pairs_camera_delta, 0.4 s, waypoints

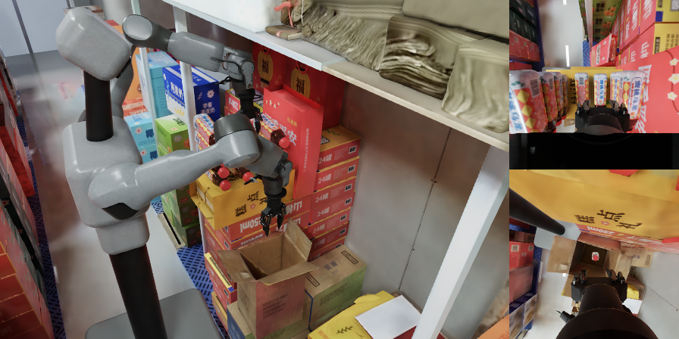R 68 225 1377, 0 83 56, 74 -38 56, 62. L -16 -129 1451, 9 82 56, 86 -35 38, 63. Camera 1428, 0 -83 -55

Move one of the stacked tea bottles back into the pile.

R: position x=+0 y=+0 z=+0 rotation rx=+0.0 ry=+0.0 rz=+0.0 | L: position x=-71 y=-85 z=-106 rotation rx=-10.7 ry=+12.7 rz=-13.9 grip=-1
